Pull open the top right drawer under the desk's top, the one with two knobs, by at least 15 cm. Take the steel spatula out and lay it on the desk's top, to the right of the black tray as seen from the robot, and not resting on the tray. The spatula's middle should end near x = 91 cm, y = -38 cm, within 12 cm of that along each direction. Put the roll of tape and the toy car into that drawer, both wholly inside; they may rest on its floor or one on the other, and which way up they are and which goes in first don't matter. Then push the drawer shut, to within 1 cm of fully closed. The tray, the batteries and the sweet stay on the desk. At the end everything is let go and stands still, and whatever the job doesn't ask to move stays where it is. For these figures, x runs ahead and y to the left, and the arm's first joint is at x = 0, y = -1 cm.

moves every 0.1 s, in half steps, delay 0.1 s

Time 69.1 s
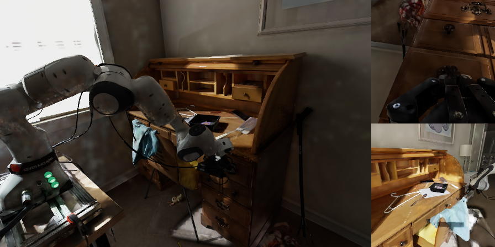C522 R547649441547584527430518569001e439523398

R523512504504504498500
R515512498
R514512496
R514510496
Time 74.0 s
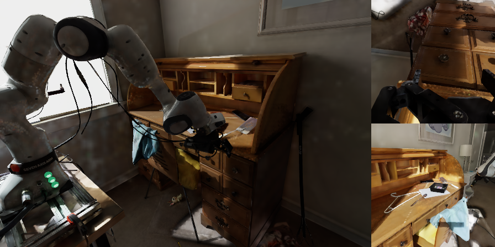C522 R534616430542589519431518570085e427486397

hold
hold
hold
hold
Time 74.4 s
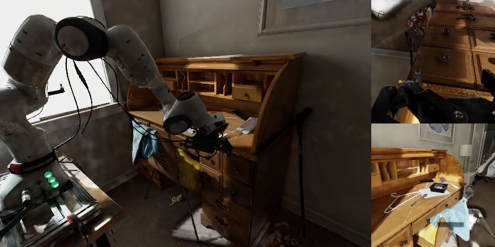C522 R534616430542589519431518570085e427486397

hold
hold
hold
hold
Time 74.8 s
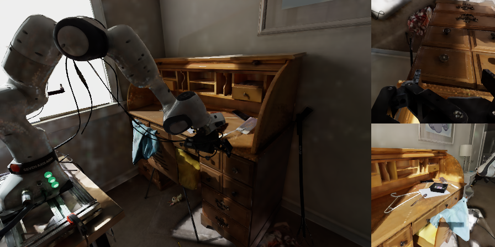C522 R534616430542589519431518570085e427486397

done
